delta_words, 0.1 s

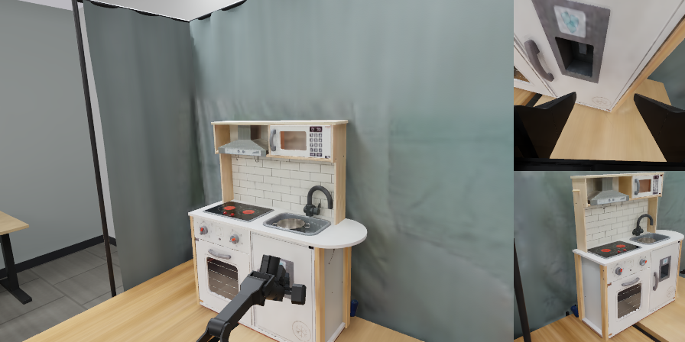R 77 648 1049, 43 54 73, 89 -12 -44, 86. Camera 951, -1 19 98, 100 4 0

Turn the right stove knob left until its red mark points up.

R left 55 up 26 away 45 tipaway 4 ccw 13 tipright 14
